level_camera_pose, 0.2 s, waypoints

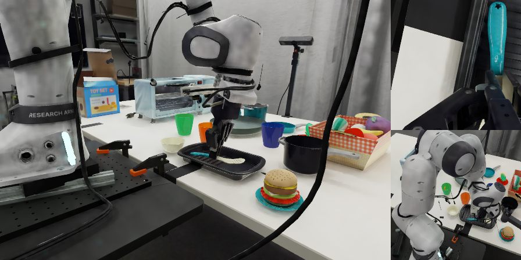R 53 248 627, -19 98 10, 51 1 86, 12. Camera 296, 0 28 96, 100 0 0
R513562407481598510551501586012

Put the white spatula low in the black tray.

R514565407481598510550501586000
